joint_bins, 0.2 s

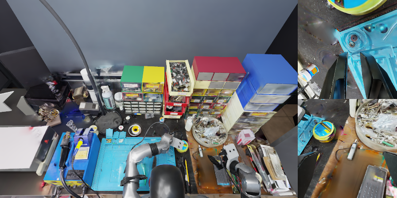R joints 12 -75 -73 -21 75 82 35, 228 -273 163, 73 35 -58, 38 -92 -7, 82. L joints -106 20 -83 17 -10 47 -55, 355 -57 41, 37 -19 -91, -82 39 -42, 15. Camera -74 66 935, 65 0 -76, 1 -100 0

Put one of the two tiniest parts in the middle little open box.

128 128 128 128 128 128 128 255 123 172 124 72 122 129 111 45
